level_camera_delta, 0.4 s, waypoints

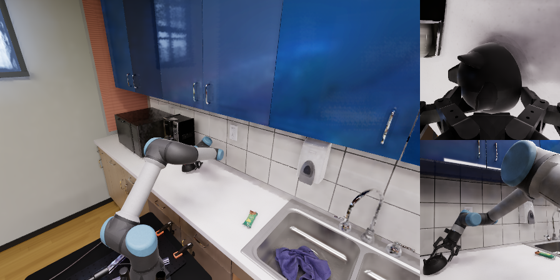R -154 813 1424, -47 85 25, 75 53 -38, 85. Camera 872, 0 38 92, 100 0 0

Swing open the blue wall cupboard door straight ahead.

R511489492499502499501
